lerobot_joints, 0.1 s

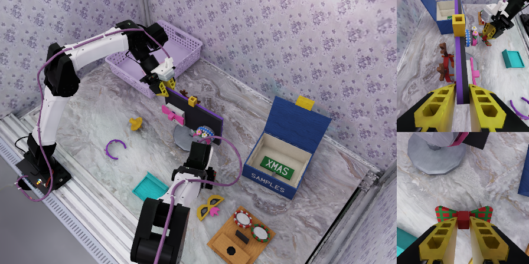R joints 28 89 47 -17 -1 -2, 318 -137 52, 44 25 -86, 48 -88 0, 17. L joints -11 125 120 -75 44 75, 430 115 176, 1 -71 -71, -100 -3 2, 18. Camera -68 -481 1057, 42 38 -82, 67 -74 -1
{"right_j1.pos": 27.7, "right_j2.pos": 88.6, "right_j3.pos": 46.8, "right_j4.pos": -17.5, "right_j5.pos": -1.1, "right_j6.pos": -1.7, "right_grip.pos": 19, "left_j1.pos": -10.8, "left_j2.pos": 125.3, "left_j3.pos": 120.2, "left_j4.pos": -75.0, "left_j5.pos": 44.4, "left_j6.pos": 74.5, "left_grip.pos": 20}

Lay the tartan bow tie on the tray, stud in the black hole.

{"right_j1.pos": 27.6, "right_j2.pos": 86.4, "right_j3.pos": 47.8, "right_j4.pos": -20.2, "right_j5.pos": -1.0, "right_j6.pos": -1.9, "right_grip.pos": 0, "left_j1.pos": -10.8, "left_j2.pos": 125.3, "left_j3.pos": 120.2, "left_j4.pos": -75.0, "left_j5.pos": 44.4, "left_j6.pos": 74.5, "left_grip.pos": 19}
